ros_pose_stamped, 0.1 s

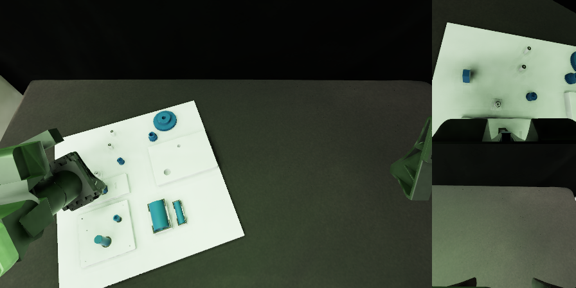R 336 -253 232, 73 -1 -68, -1 -100 1, 74. L 374 308 37, 63 6 -77, 37 -90 23, 9. Camera 201 32 567, 47 3 -88, 1 -100 -2
right_pose: {position: {x: 0.3356, y: -0.2525, z: 0.2320}, orientation: {x: 0.916, y: -0.002, z: 0.401, w: 0.004}}
right_gripper: {position: 0.0740}
left_pose: {position: {x: 0.3744, y: 0.3085, z: 0.0372}, orientation: {x: 0.916, y: 0.216, z: 0.335, w: 0.044}}
left_gripper: {position: 0.0093}

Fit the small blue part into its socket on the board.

right_pose: {position: {x: 0.3355, y: -0.2525, z: 0.2318}, orientation: {x: 0.916, y: -0.002, z: 0.400, w: 0.004}}
left_pose: {position: {x: 0.3726, y: 0.3143, z: 0.0353}, orientation: {x: 0.917, y: 0.220, z: 0.331, w: 0.042}}
left_gripper: {position: 0.0000}
